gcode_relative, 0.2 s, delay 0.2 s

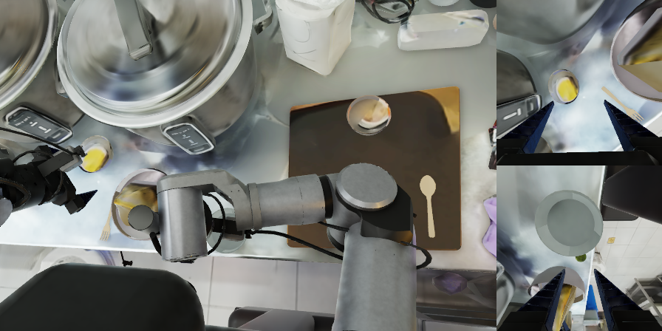R 219 117 77, 0 24 -97, -100 -1 0, 57. L 350 411 97, 42 -8 -90, -78 -55 -31, 102. Camera 158 -197 851, 26 24 -93, 6 -97 -23

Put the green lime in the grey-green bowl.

T1 G91 G1 X0.0 Y-0.3 Z-0.3 A0.1 B0.1 C-0.1 S58.2
T2 G91 G1 X0.0 Y0.0 Z0.0 A0.0 B0.0 C0.0 S103.4
